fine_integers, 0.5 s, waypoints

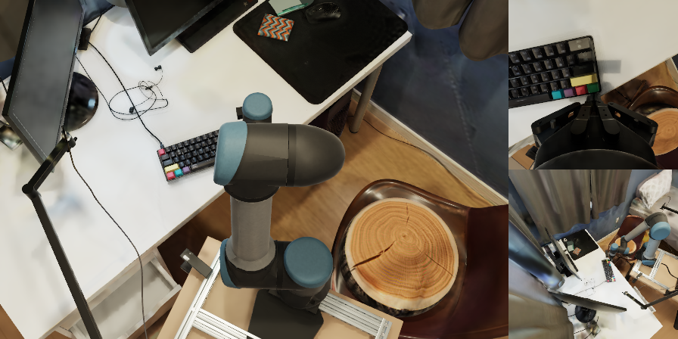R 268 -298 28, 0 0 -100, -82 -57 0, 1. Camera -20 354 1603, 16 -35 -92, -91 -41 0
26827,-29796,2833,-27823,14507,-20,133

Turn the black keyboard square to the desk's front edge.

29505,-33346,2814,-28968,12089,-37,9
